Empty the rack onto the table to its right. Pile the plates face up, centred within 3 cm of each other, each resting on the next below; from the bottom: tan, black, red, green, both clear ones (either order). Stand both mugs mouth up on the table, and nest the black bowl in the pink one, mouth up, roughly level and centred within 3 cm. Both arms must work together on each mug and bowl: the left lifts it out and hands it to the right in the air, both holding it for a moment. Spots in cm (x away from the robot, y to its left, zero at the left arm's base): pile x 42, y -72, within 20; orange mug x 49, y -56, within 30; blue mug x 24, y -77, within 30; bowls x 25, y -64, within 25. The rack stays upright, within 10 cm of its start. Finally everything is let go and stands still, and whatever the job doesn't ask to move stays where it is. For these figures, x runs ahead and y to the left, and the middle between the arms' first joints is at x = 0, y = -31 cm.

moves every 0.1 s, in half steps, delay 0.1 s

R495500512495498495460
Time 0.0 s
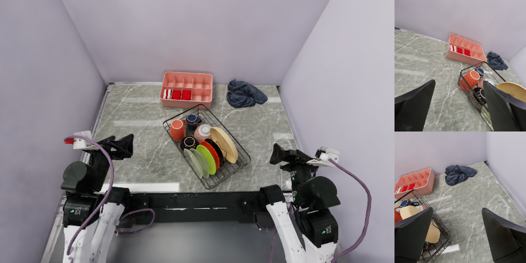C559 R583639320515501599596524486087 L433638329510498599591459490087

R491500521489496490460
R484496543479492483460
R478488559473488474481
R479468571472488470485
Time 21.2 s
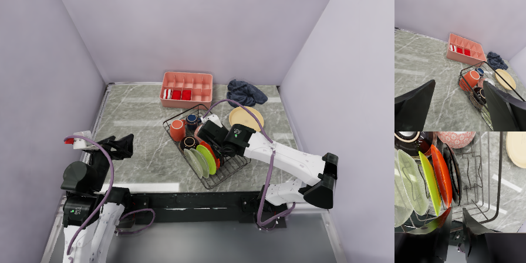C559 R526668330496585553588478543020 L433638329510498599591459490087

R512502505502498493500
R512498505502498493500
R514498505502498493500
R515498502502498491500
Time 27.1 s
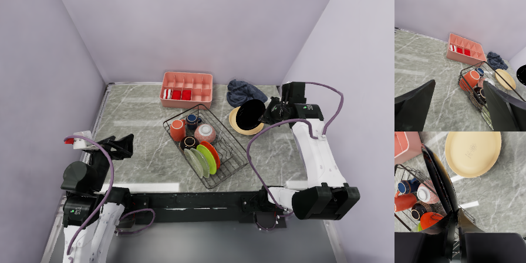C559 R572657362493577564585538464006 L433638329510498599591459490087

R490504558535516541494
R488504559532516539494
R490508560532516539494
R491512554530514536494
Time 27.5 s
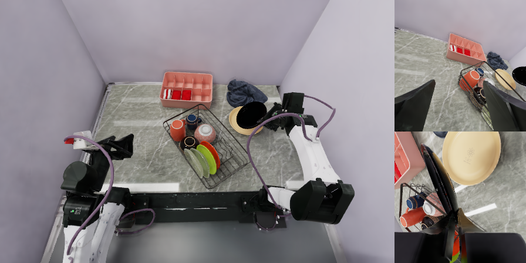C559 R575666366493573568573550454006 L433638329510498599591459490087

R494528551524514537494
R493534555524516537494
R496534557523514535494
R495542555519514536494
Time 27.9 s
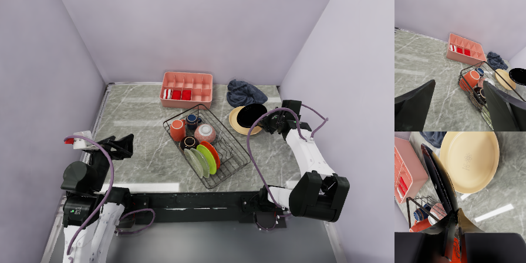C559 R577677369494572569559558444006 L433638329510498599591459490087

R496540557521514536494
R494538557523514535494
R493538553521514536494
R492528551520512532494
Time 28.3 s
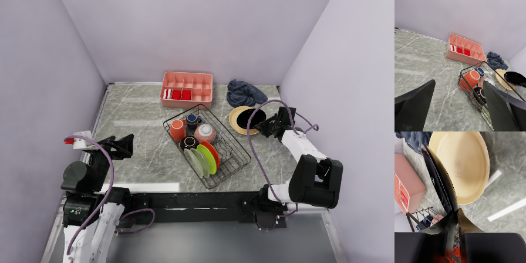C559 R579690373495574567544562435006 L433638329510498599591459490087

R492516549524508529494
R491506546523506525494
R487502538522502523494
R483488533523498519494
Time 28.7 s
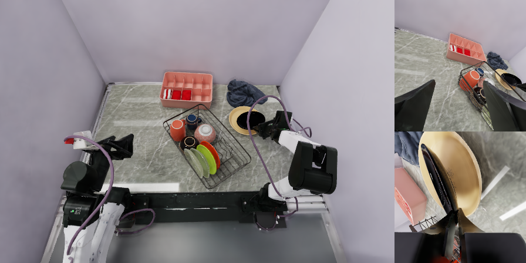C559 R581698377495573568532565432006 L433638329510498599591459490087

R483486529521496517494
R483486525520494516494
R483490523518494516494
R484492520516494517494
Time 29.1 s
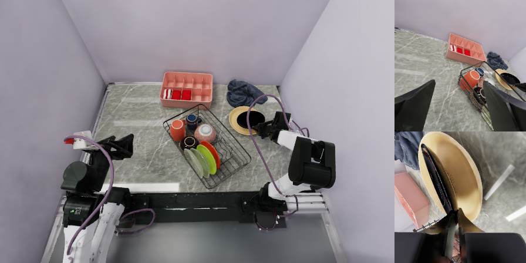C559 R581700379495572569528567432006 L433638329510498599591459490087

R484492518516494517494
R482492519516494517494
R482490519518494514494
R479484516517492512494
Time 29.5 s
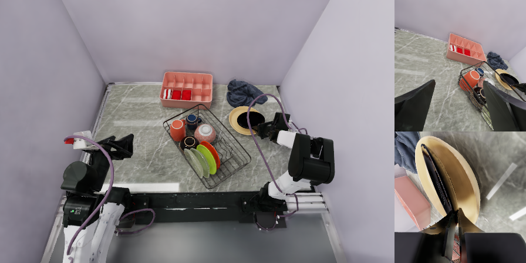C559 R582702380495572569524568430006 L433638329510498599591459490087

R481480515517490510494
R481476515517490510494
R481476513517490510494
R481476513517490510494
R481476513517488510494
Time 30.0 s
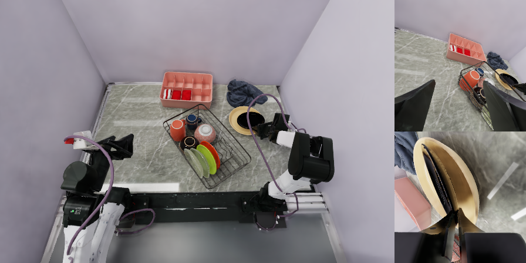C559 R582703380495572569523568431006 L433638329510498599591459490087

R481476513516490508494
R484480512514490507494
R488484509512494505494
R491488506507496502494
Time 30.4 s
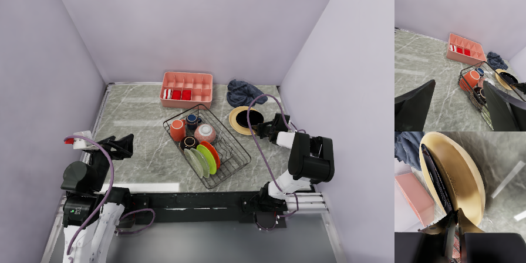C559 R580701381490568573523573436006 L433638329510498599591459490087

R497494503
hold
hold
hold
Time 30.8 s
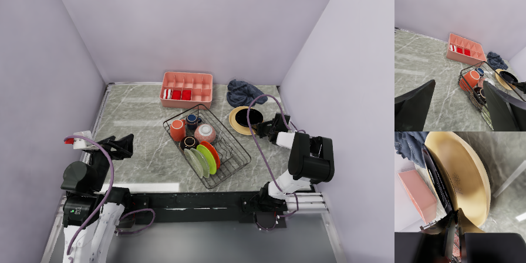C559 R579700382489566574523574437006 L433638329510498599591459490087

R498506499500502502494
R496516499500504506494
R493524498500506510494
R491532498501508512494
R489534499501508512494
R490530500501508512494
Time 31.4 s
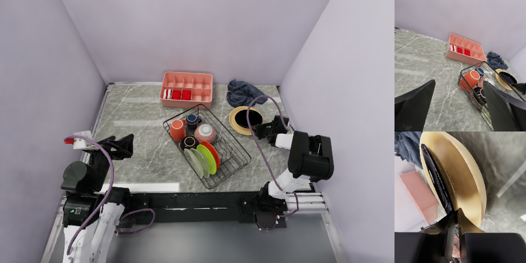C559 R579704381488566574517575436006 L433638329510498599591459490087

R493516506502506508494
R494506508503504505494
R495502505502502501514
R494506501500500502512
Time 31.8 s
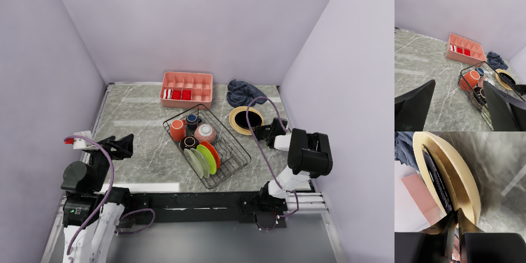C559 R579705381489564576512577437007 L433638329510498599591459490087

R494508500498498500510
R493512496
R492514494
R494512493
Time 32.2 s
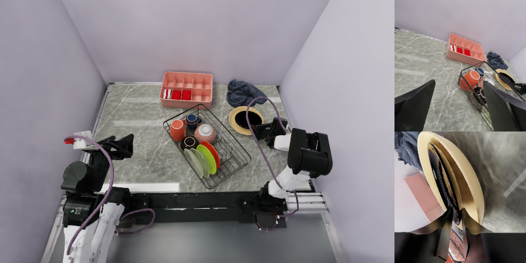C559 R578705382488563576512577438018 L433638329510498599591459490087

R502498483
R509486471
R514468457
R521444452
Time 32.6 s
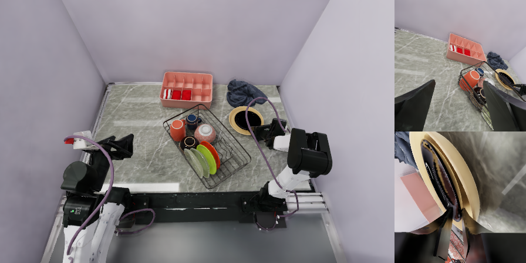C559 R577706379487565574512576436018 L433638329510498599591459490087

R513412443500494492500
R498398433497486486500
R464402422488472478500
R441412422483464473500
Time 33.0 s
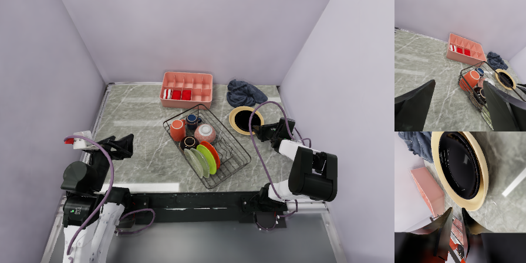C559 R578690372487562577517578440018 L433638329510498599591459490087

R428422427480458468500
R423432424478456462500
R436440423478458460500
R442442424479460458500
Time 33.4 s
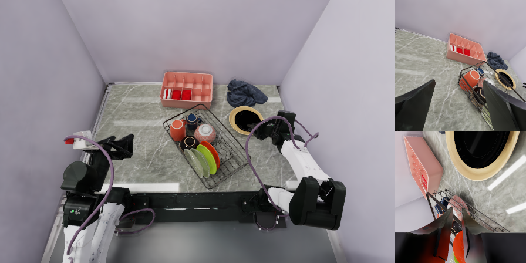C559 R564675364478567571541572444018 L433638329510498599591459490087

R449444428479460456500
R453448429481460455500
R461454434483460455500
R466462436483460455500
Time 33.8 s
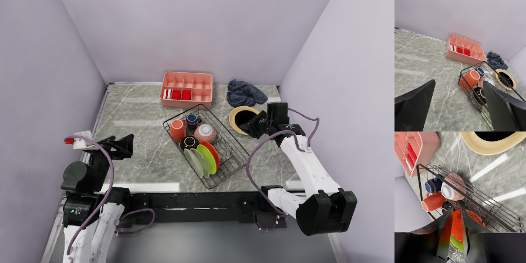C559 R552665356474574562564561454018 L433638329510498599591459490087

R469476442482460453500
R472484447484460452500
R481498455486460454500
R488506462488460453500
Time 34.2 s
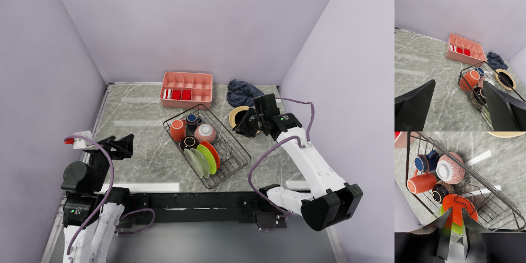C559 R542661350474582552582547468018 L433638329510498599591459490087

R495518470489458455500
R496524476491456455500
R495522479491456457500
R493516481493454456500
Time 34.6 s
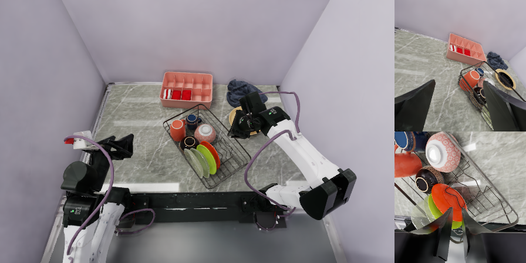C559 R537666346478589541594530485018 L433638329510498599591459490087

R487506481496454458500
R487500481496454458500
R484496477496454458500
R485492475495456456500
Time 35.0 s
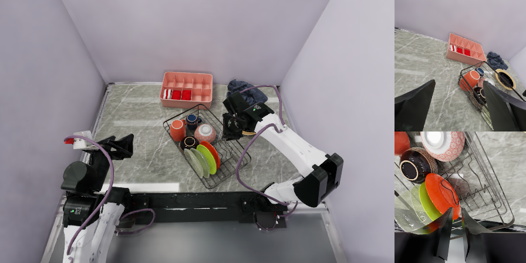C559 R531668344483593534599515508018 L433638329510498599591459490087

R485488473495456454500
R485484473495456454500
R485480473495456454500
R488478470494456452500
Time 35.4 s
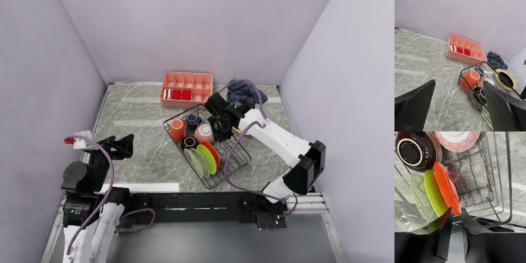C559 R522668340491595528595500530018 L433638329510498599591459490087

R505480478497470462500
R511478479497472464500
R518478481498476466500
R510474483498476466500
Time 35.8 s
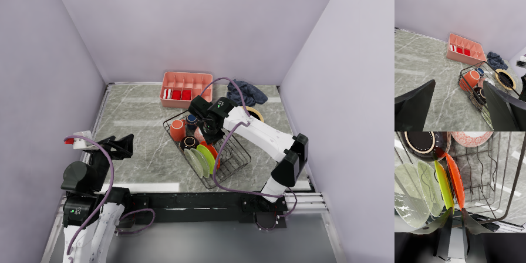C559 R517666338498597526589490545018 L433638329510498599591459490087

R511478485499480469500
R524490490498486474500
R536496495499492480500
R537500499501494481500
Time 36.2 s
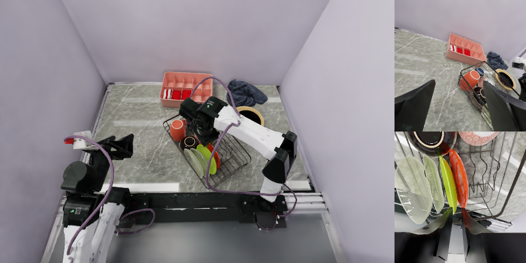C559 R514666336503597524584485552018 L433638329510498599591459490087

R535506500502494483500
R533512500502494483500
R531514501500494484500
R527504501503496487500
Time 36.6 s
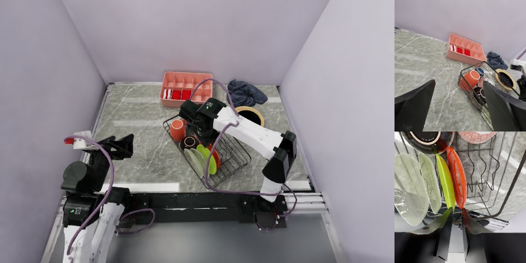C559 R515669335505597523583483553018 L433638329510498599591459490087

R525498502503496489500
R525496502503498489500
R527494501503498489500
R527494501503498487500
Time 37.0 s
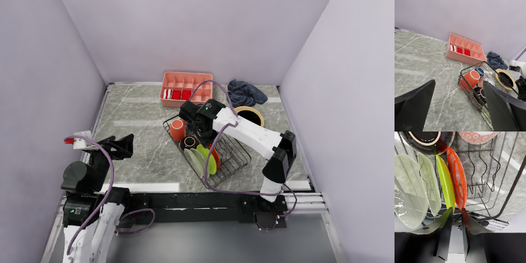C559 R515669336505597524583483553018 L433638329510498599591459490087

R527494500503498487500
R527492500501498489500
R522494497500498490500
R517494496499498494500
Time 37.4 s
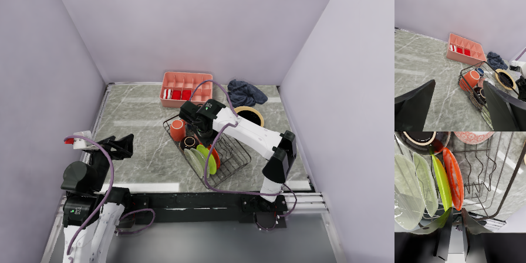C559 R517669336508596525582479554018 L433638329510498599591459490087

R512496497
R506496499
R502496500
R500496500
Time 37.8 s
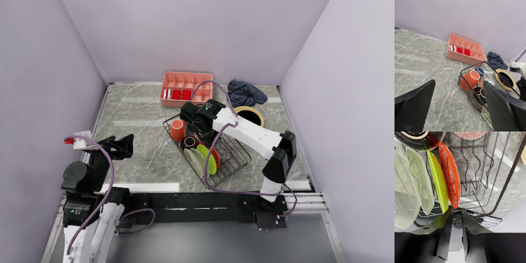C559 R518669336511596524580477555018 L433638329510498599591459490087

R500496500
R498496500
R498496499
hold
hold
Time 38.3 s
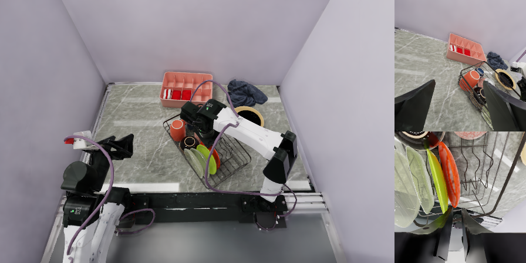C559 R518668336510596525581478555018 L433638329510498599591459490087

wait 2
R502518501
R507534502500498500500
R510548506
R505550513
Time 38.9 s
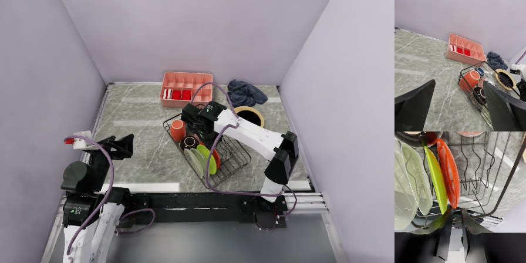C559 R520672334512596523580477556018 L433638329510498599591459490087

R501546520503500505500
R499542523504500507500
R495526520504498507500
R491512515504498507500
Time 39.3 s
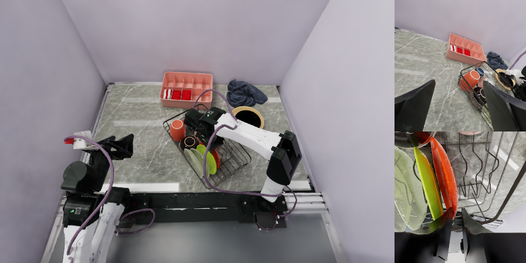C559 R523679336513596523580476555018 L433638329510498599591459490087

R488502511508498500494
R489502507512498491494
R493502506516500482491
R496502507520500474495
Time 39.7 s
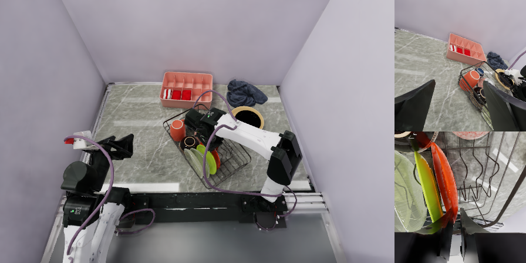C559 R521679336512596527579474556011 L433638329510498599591459490087

R498504507517502479489
R500504510510504483492
R499504511506504490493
R498504509504502491494
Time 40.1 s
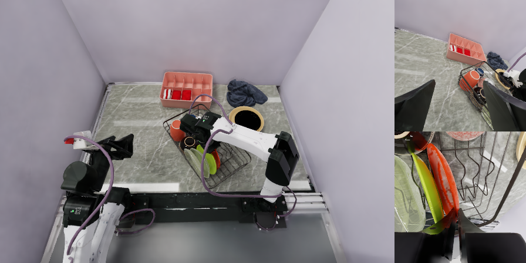C559 R521679336518593532577466554006 L433638329510498599591459490087

R498504509502500491494
R500484510505500488494
R503462512507500486494
R518426516507500496494
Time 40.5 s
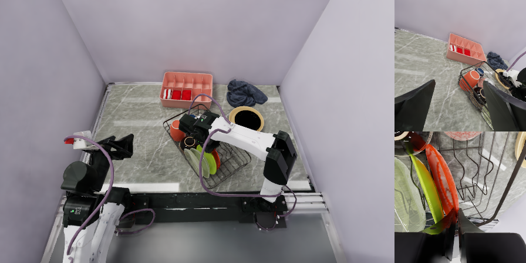C559 R521678337522592532577463552006 L433638329510498599591459490087

R533396518510502508495
R550374520509504527495
R567358520508508541495
R574358523510510547495
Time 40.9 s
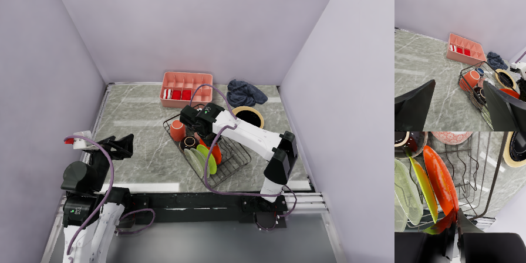C559 R524664341515592536581468548005 L433638329510498599591459490087

R569372522508510549495
R543416524508510549495
R522452532506512550495
R510474539511514551495
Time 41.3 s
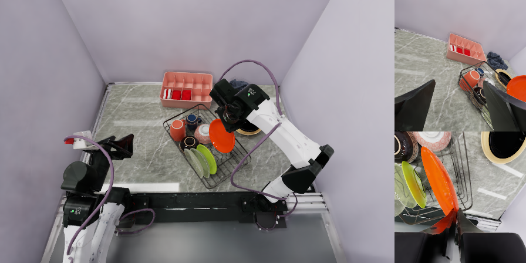C559 R538648345501591540591483537005 L433638329510498599591459490087

R502482549514518556495
R500484551518520557495
R498480556521522559495
R496478559523522560495
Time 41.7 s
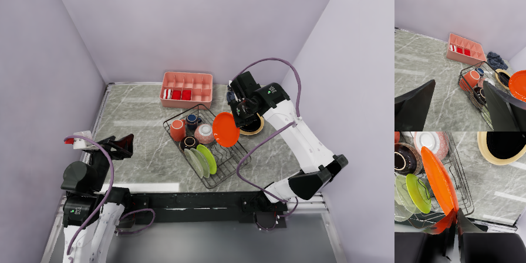C559 R544648350490589544597499524005 L433638329510498599591459490087

R497480561523524560495
R501480562525528560495
R503480563525528560495
R508480564527530559495
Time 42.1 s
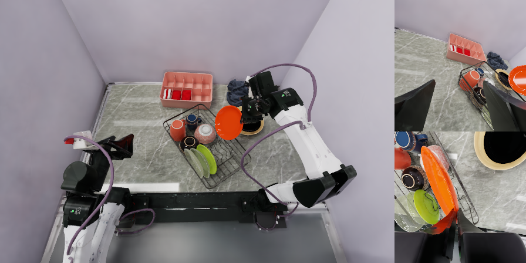C559 R550650356482584551598518507005 L433638329510498599591459490087

R512480563527530559495
R517484562527530559495
R521486561527530557495
R527492559524532556495
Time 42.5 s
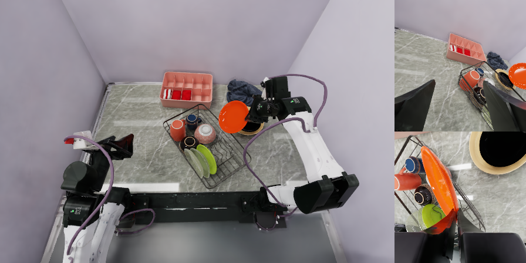C559 R557654362477578559592537487005 L433638329510498599591459490087

R533494558524532554495
R534504555523534552495
R538510552523534550495
R534516553524534548495
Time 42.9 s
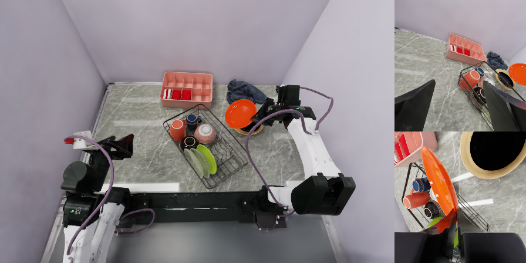C559 R567662366478574564579552467005 L433638329510498599591459490087

R530520554524532546495
R516502549525522535495
R513506552525522533495
R514518554522522532495
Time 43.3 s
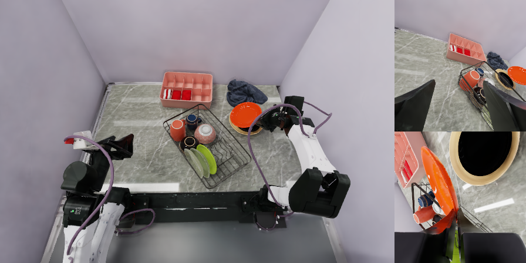C559 R573670369480570568564562455005 L433638329510498599591459490087

R515526550520522530495
R516542548516524529495
R513540550517524529495
R514538554519524526495
